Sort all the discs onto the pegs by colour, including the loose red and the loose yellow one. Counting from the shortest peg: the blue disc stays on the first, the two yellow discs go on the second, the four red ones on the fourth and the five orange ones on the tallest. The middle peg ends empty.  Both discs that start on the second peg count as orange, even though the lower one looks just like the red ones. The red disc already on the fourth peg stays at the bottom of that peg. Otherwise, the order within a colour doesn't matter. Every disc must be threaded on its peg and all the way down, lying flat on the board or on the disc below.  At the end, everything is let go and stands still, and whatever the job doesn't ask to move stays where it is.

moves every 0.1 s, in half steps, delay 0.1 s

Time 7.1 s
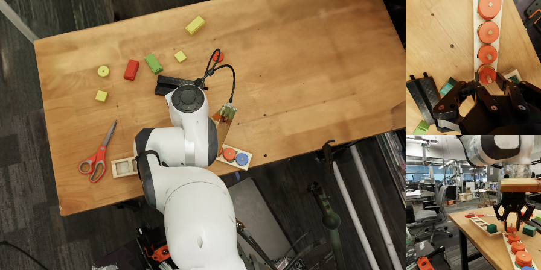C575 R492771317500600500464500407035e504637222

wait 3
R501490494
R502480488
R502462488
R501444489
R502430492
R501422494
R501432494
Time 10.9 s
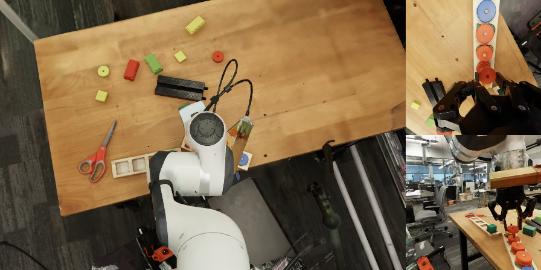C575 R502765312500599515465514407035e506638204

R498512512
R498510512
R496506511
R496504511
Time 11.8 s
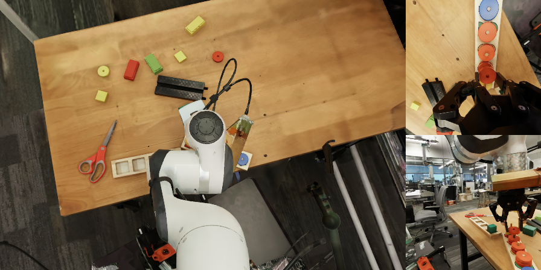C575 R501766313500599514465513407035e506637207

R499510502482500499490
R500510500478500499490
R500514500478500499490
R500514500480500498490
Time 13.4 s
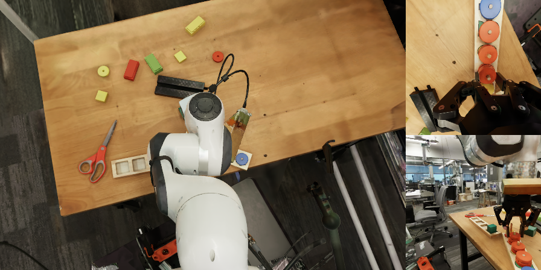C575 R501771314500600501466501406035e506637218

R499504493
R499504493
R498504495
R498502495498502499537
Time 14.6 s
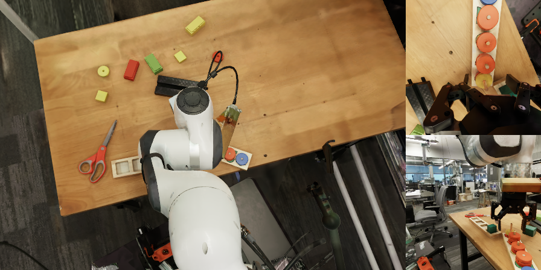C575 R494772314501600498468498405073e505637221

R486514517505508503500
R488506518508508502500
R488498518508508502500
R488490518508506502500
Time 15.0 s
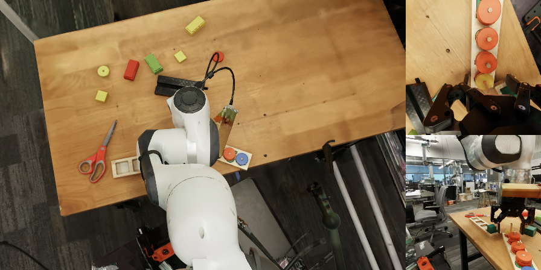C575 R494775314501600496468497405073e504637225

R488486518508506502500
R488486518510506503500
R488486518508506502500
R490488513508506502500
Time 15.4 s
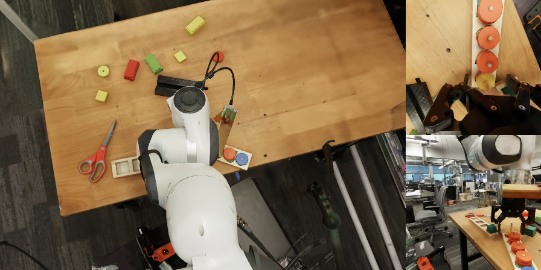C575 R493775316501600498467498406073e504637225

R493490508504504500500
R498492503
R503494499
R504494497
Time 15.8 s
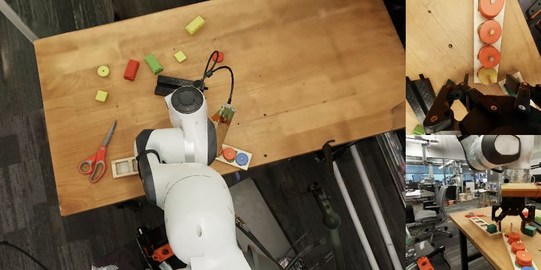C575 R492774317500600499465500406073e504637225

R505496498
R505498496
R503500495
R501502494
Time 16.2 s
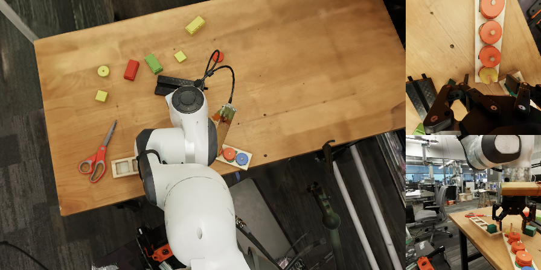C575 R492773317500600500465500406073e504637225

R501502494
R501502494
R501502494
R500500496
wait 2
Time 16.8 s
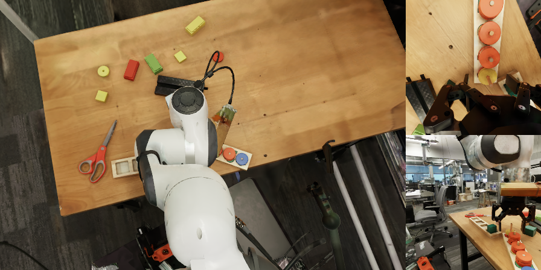C575 R492773317500600500465500406073e504637224

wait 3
R501500498500500500460
R500500500500500500460
R500500500500500500460
R502500501500500500460
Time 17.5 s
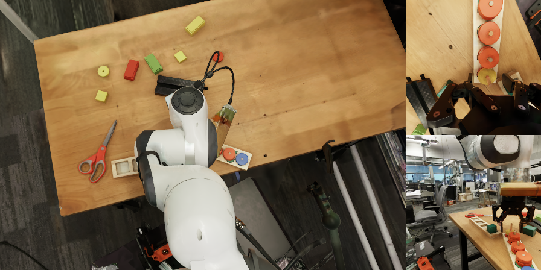C575 R492773317500600500465500406050e504637224

R502500501500500500460
R502500501500500500460
R500500500500500500464
R500500500500500500464
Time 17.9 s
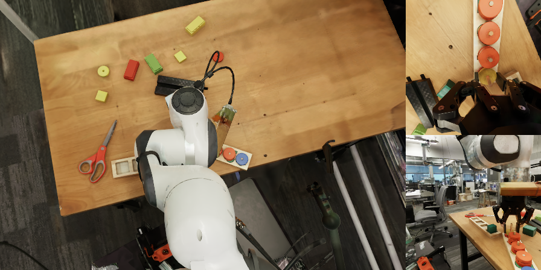C575 R492773317500600500465500406037e504637224

R500500500500500500464
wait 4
R502490497
R502480492
R502466492
R501454494
R502446497
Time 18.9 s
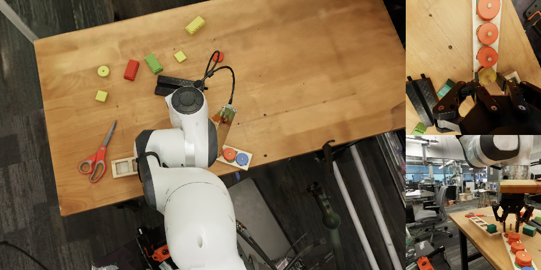C575 R492770316500600499465500406037e504637220

R500442500
R501440503
R500440504
R501452507
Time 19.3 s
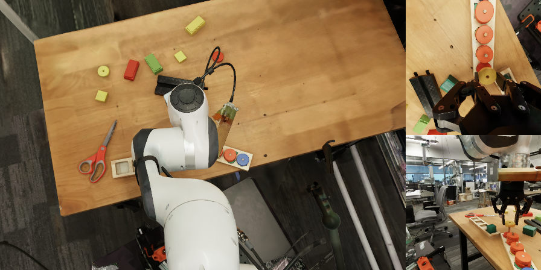C575 R492762315501600500465500406037e505637214

R500462509
R524486498504500500490
R549506486509500500490
R559516480515500502490
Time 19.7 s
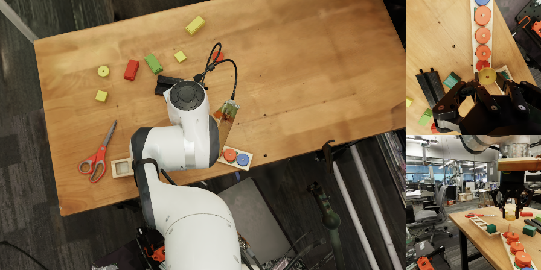C575 R493758314500600501465501406037e505637209

R559520480521498500490
R540526486523498499490
R522530494523496499490
R512526500517496498490
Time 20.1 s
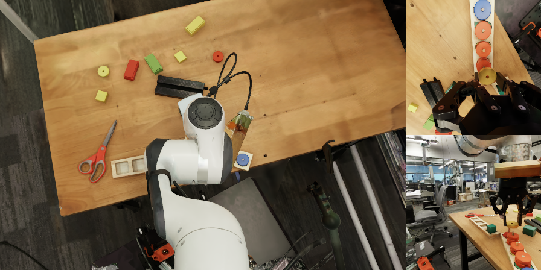C575 R501762311499600509463508407037e506638204

R507520504512496500490
R505510507507496499490
R506502510505496498490
R505500512505496498490
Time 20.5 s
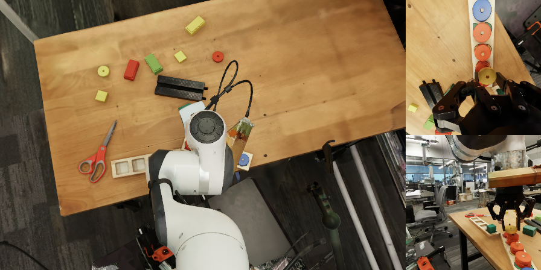C575 R501765310499599512463511408037e506638203

R505500512505496498490
R503500511505496498490
R503502506
R503502504
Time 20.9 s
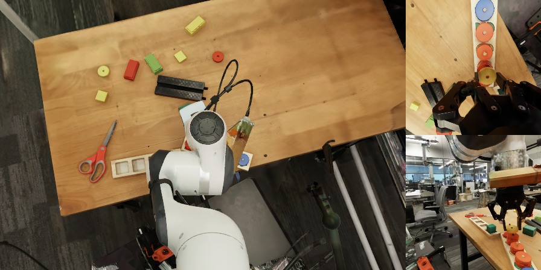C575 R502765311499599514464513407037e506638203

hold
hold
R496502503
R495502502
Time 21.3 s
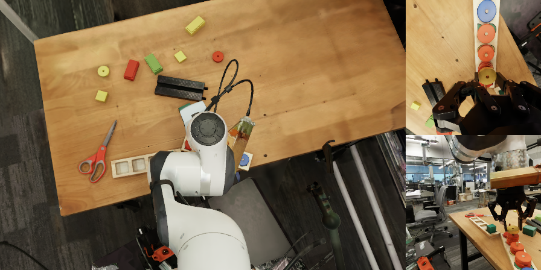C575 R502765311500599514465513407037e506638203

R497502501
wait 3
R500502496498496499490
R500504491498492499490
R500504491498492499490
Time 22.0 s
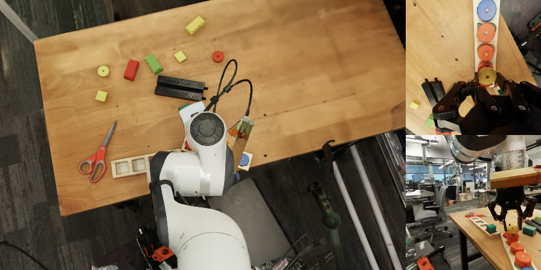C575 R502765311500599514467513407037e506638203

R501504494
R502504501
R500504509
R500504512
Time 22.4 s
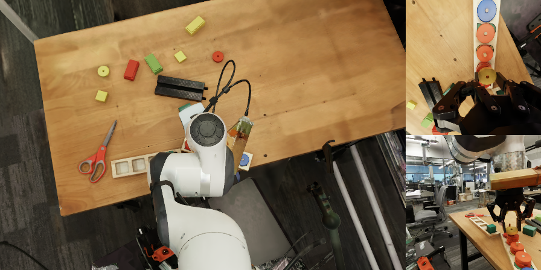C575 R502766311500599514468513406037e507638203

R500504512
R501504510
R500504509
R501504507
